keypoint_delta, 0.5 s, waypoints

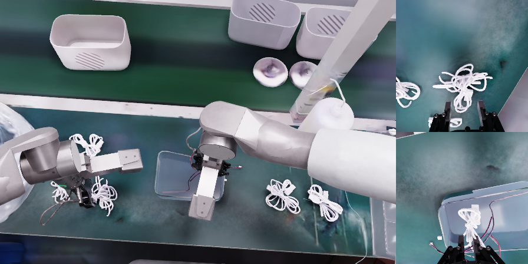R 56 803 244, 0 100 1, -97 -1 26, 13. L -235 808 192, 0 100 0, 28 0 -96, 42. Camera 868, 3 91 40, 100 -3 0

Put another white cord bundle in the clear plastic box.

R500509500487500504512500497 L500507501501499494498499503
